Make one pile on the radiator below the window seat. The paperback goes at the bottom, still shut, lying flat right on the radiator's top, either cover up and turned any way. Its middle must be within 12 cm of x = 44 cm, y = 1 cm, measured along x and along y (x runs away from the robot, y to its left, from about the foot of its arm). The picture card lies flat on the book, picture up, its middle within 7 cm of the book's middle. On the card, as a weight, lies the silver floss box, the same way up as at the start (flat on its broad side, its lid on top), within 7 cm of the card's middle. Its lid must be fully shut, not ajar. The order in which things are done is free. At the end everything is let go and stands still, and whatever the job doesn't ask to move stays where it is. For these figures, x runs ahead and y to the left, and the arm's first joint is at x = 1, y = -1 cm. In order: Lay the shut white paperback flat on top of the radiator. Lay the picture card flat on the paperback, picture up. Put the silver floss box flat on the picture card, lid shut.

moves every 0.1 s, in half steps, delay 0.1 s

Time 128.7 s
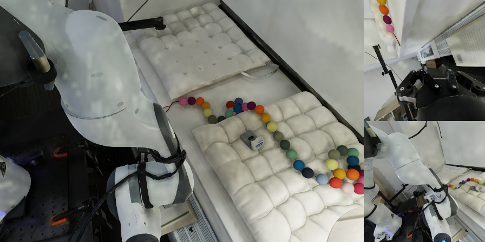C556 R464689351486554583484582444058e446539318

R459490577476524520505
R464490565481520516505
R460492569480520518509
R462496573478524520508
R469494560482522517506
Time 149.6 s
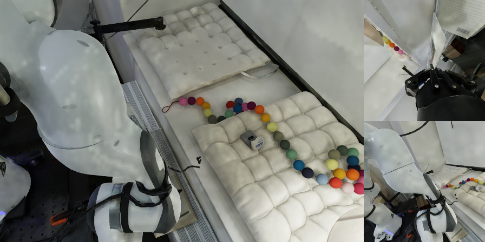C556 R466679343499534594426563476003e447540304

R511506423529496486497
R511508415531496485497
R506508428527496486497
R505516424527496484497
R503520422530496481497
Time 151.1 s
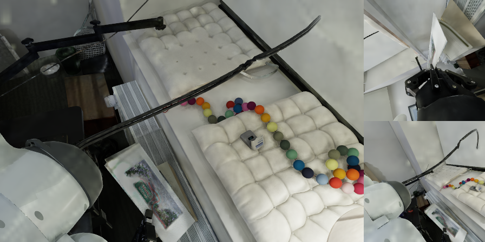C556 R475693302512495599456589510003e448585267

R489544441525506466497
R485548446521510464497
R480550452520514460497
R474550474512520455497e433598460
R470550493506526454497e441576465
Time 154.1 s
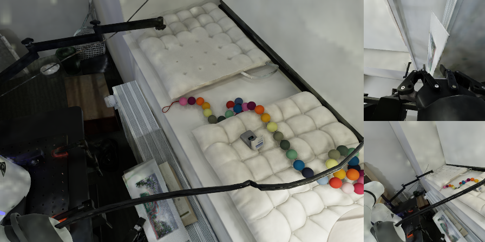C556 R469718305542487590509599510053e433609253

R498498500
hold
hold
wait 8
R485506489496492502500
R470514475490482501500
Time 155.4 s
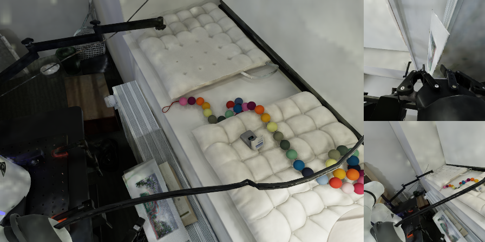C556 R468718306541487590510599510054e433610253

R454526456484472503500
R443534443478464502500
R458528454482468502500
R456528456480464502500
R452528458478458502500e517496514
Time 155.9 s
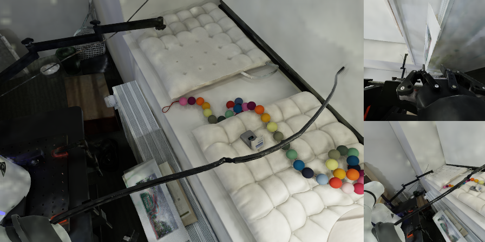C556 R459723297526497596510600501054e433609253

R453522458474454500500e525484518
R462514456472452500500
R481492466470452497500
R494476477470450495500
R514452497469450491500
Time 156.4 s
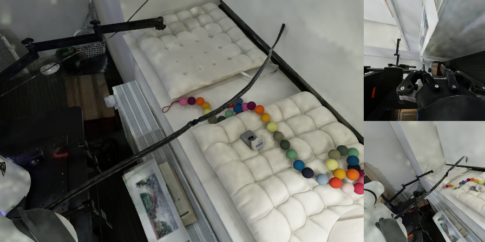C556 R452726289499513599513598488054e438603257

R527432510469450489500
R538408527469454485500
R545390538467456483500
R546372550466464477500
R543358558466468473500
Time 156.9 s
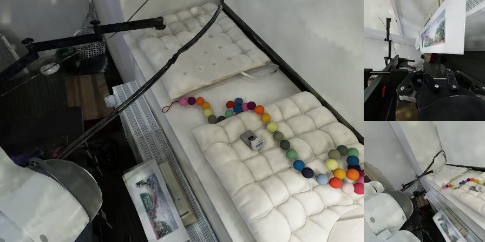C556 R460716291475530592526594476054e448586268

R534348567467476467500
R526344571469482463500e465266599
R517342576469488459500e435268597
R513342581470494457500
R518344588470496457500
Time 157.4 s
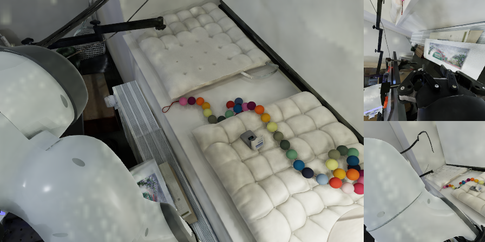C556 R471693300470554579550579465054e449552285

R524346592470498457500
R540354590472494457496
R555360587472492457500
R574372577471488459491
R588382572471488463494
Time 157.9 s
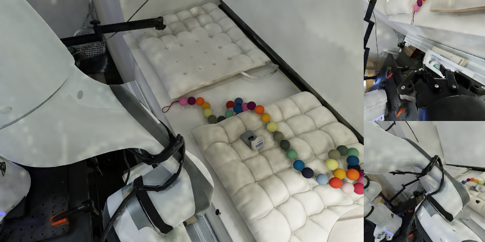C556 R482667315483576563574552457049e430522301

R587404558476488472490
R582424545480486480495
R579440535481488486500
R562462524487492491500
R568468522486492495493
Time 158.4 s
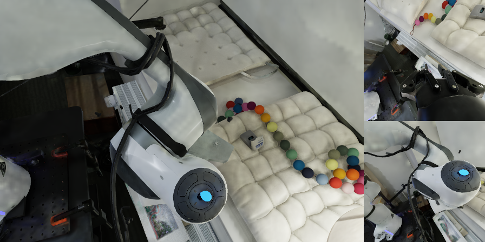C556 R497652323490586550586533461039e419514308

R576470523486490495493
R586468526486488497493
R598470531486486497493
R602474533486484497495
R602478533486482499500
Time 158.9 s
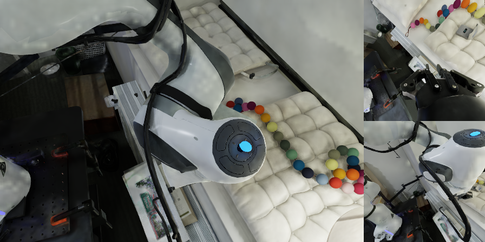C556 R509646324491591541591524467029e421515310

R576486529492488503500
R576486527492488505494
R578486525492486505494
R590482526490482503495
R572486526492488505500
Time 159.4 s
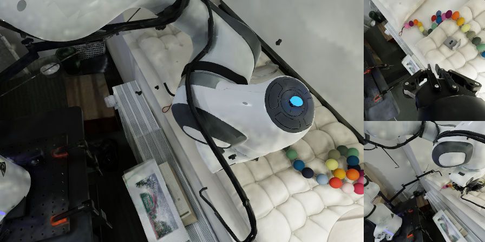C556 R525642327491595531596517477020e428520312

R576488529489486507494
R582490527487484509494
R588488526487482507494
R576492525489486507500
R569502520491488509500
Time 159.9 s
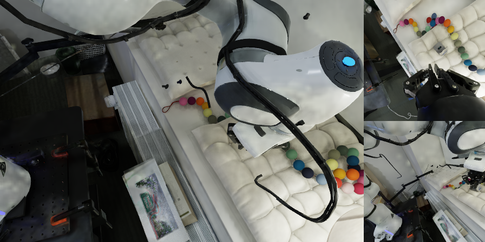C556 R539638329489597523598514488014e436527315

R559506515491488509500
R555508513491490509500
R549508514491490507500
R541508516493492507500
R533508517495492508500
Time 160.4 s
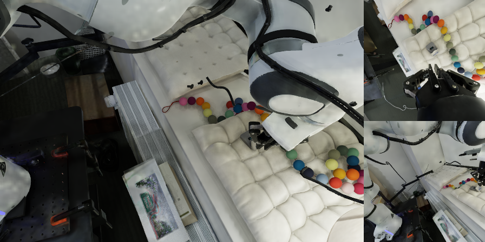C556 R548638328487598517599514495014e443535316

R527506516495494508500
R523506516495494508500
R521504516497494508500
R519504516497494508500
R513504515497494506500
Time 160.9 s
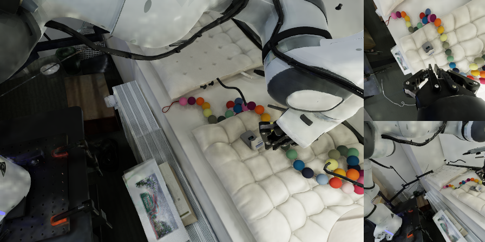C556 R553638328485598514599515498014e447540317

R507506515497496506500
R501506514499496506500
R497504516499498506500
R495502516499498506500
R495502516499498506500
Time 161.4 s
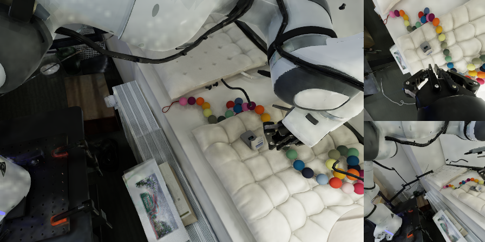C556 R554639329485598513599515499014e449542317

R497502514
R499504510
R500504504
R500502502
hold
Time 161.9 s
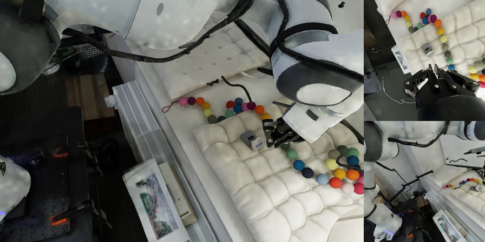C556 R554639330483598512599517500014e449544318

hold
R500496502
R498498504
R498498504
hold
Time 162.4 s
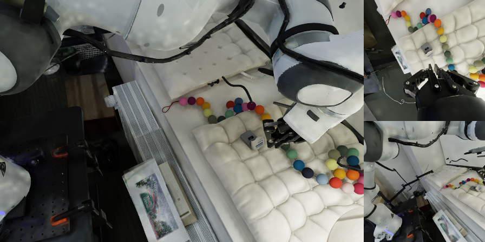C556 R554639330483598512599517500014e449544318

hold
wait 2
R497506514
R497514530
R494524542
R494534548
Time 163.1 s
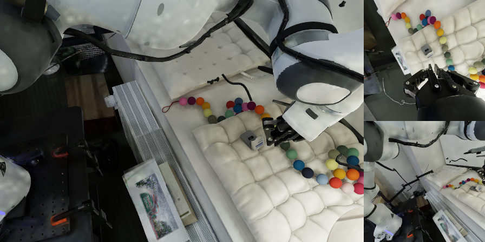C556 R554639333483598513598518499014e449544319

R488542543
R487546537
R487546529
R488542525
R490538523
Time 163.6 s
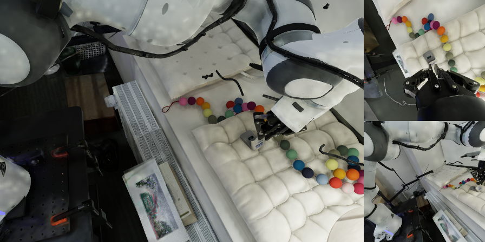C556 R550646340481597512598520499014e449545322

R490534523
R490530523
R488530525
R488528525
R488528525
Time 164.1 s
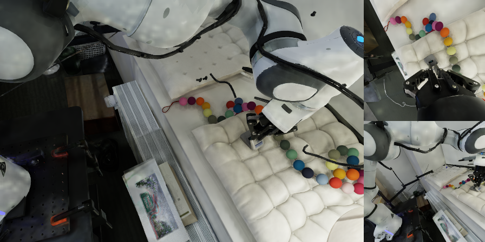C556 R548651343481597512598520499014e449545324

R486528525
R486528525
R488522519
R493514511
R497506508
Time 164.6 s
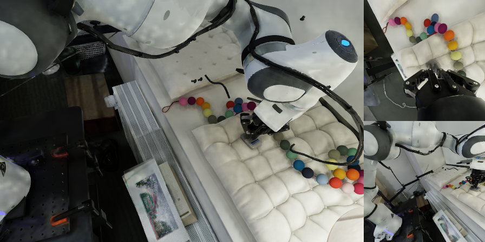C556 R546655346481597512598519499014e449545325

R497506506
R497492506502500496508
R497478506502500496508
R500466502505484492540
R502456498507468491540
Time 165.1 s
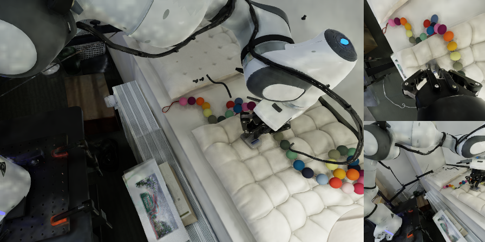C556 R547654347482598512598519500024e449544325

R503454492509452489540
R501456484509444489536
R500464478509442489527
R500472476509440489518
R496482482507456493509
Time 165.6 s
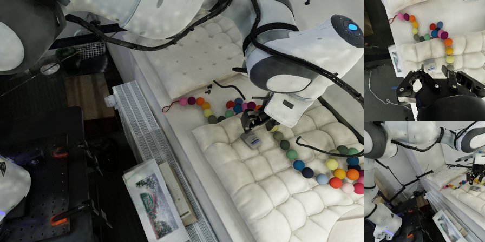C556 R549647346485598513595511529070e447541323

R493488485503470494500
R493492491500482496500
R493494493500488498500
R495494494500490498500
R495494492498492498500
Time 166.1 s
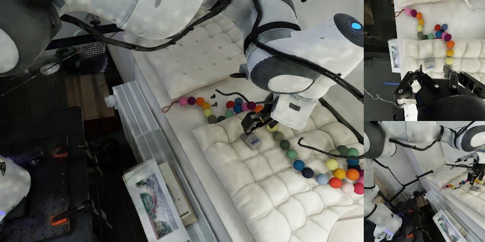C556 R549646346485598514592509539070e447540322

R495494492498494498500
R497496494
hold
hold
hold
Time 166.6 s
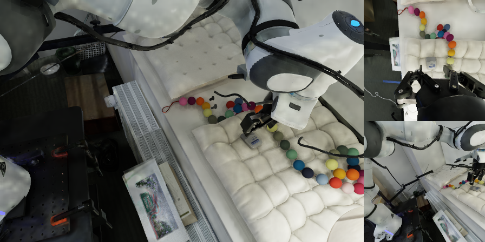C556 R548645344485598512591508541070e446539321

R504502500
hold
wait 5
R502514500502494498500
R502526502502488498500
R498546502502480496495
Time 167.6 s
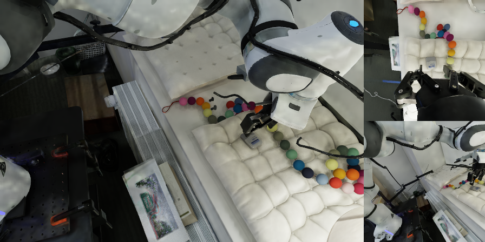C556 R548646344486598513590507543070e446539321

R498562502504474496495
R496568504504478496495
R496570504502482498500
R496562504502488498500
R497554506500494498500
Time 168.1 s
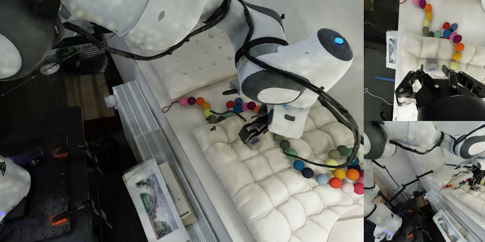C556 R547656345486598512584505554065e447541321

R500538504
R500524502
R500514500500498500460
R502508500500498500460
R502508500500498500460
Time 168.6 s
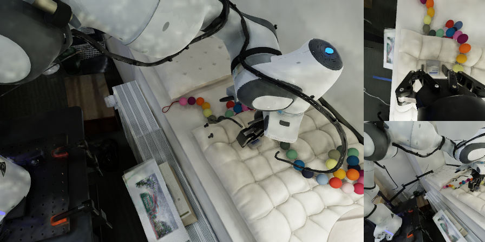C556 R547660345487598512584504555052e448543321

R502508500500498500460
R502494500500498500460
R500482500500500500460
R500456500500500502460
R500430500500500502460
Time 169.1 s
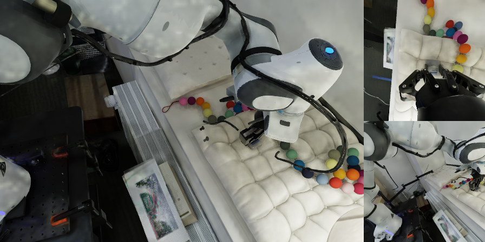C556 R547659346487598512583504555040e448542321

R498402500
R492386497
R488408497
R486440495
R486470495499502506490
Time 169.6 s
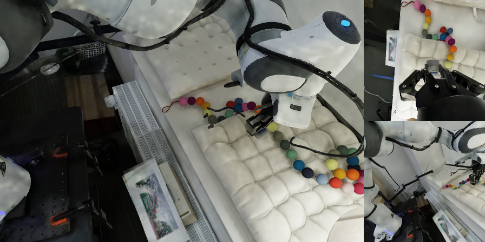C556 R549645346489599513583502556040e445538321

R486488495499502506490
R490492495
R494492497
R498492500
R500492500
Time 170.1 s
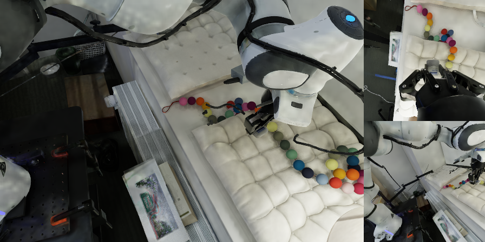C556 R547644345486598513583504556040e444537320

R502494500
hold
hold
hold
hold
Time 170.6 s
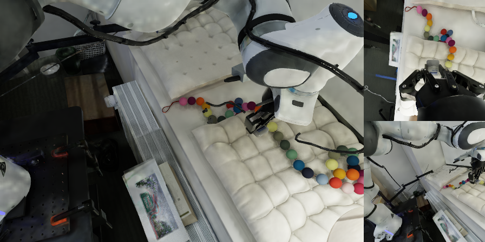C556 R547643345486598513583504555040e444536320

R473502492498492498490
R447500483498484498490
R420500473498474496490
R405498466499468492490
R397496463501466490490
R418496471501474490490
R416496469501474490490
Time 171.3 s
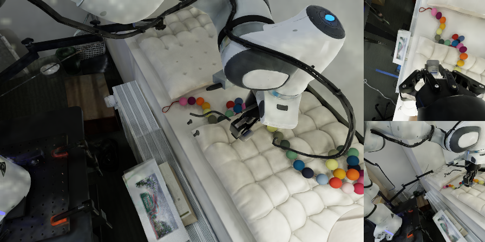C556 R533643341484598510574505567040e436527319

R415498466501472490490
R405500462501468488490
R424500469501474490490
R420498469501472488490
R416498469501470488490
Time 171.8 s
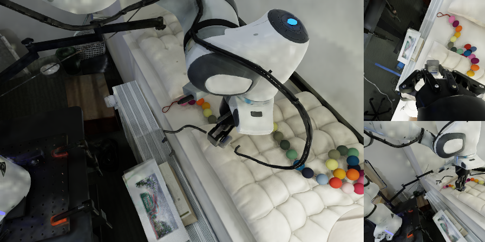C556 R520642335484598508564504576040e426519317

R409498466501466486490
R426498471501472488490
R424496471501472488490
R420494471501468488490
R413496466501466486490
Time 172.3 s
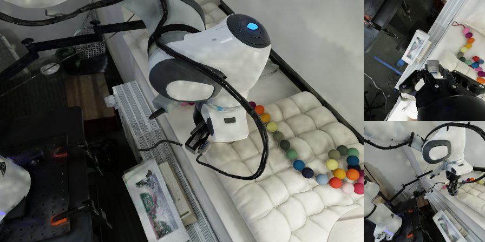C556 R506643330485599506552503586040e416512315

R430496474501472488490
R428502472501470486490
R426510471501464486490
R422518469501462486490
R422534469501458484490
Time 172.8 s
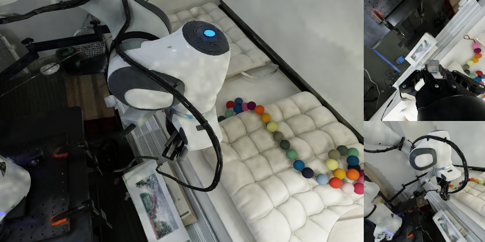C556 R493644326487599504538501592040e407508313

R428546470501456484490
R440548475499458484490
R456560480499460486490
R471572483499460486490
R481582486501460486490
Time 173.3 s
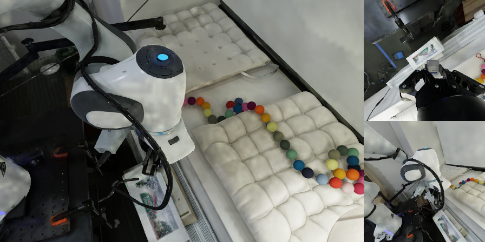C556 R479654321491600502514500599040e404507312

R495594492501460488490
R505604494501462488490
R514608497501464490490
R516584499501472492490
R518586502501472492490
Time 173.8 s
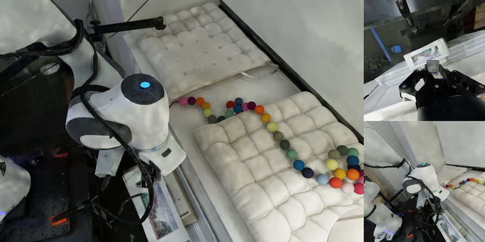C556 R476671320494600500495499600040e414512313

R526588502501472490490
R528598504501468488490
R526582504501474490490
R524588502503478492490
R526592500503480492490
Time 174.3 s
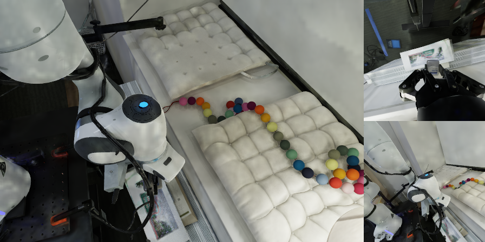C556 R477683321496600499483500598040e427519315

R528600500503480492490
R526582500503484492490
R524588500501488494490
R522594498501490494490
R522590498501492494490
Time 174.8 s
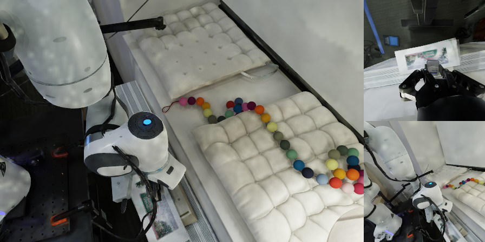C556 R477697321497600499477500597040e439530316

R520586500501492492490
R520582502501492492490
R520568502501492492490
R520558504501492494490
R520540504501492494490
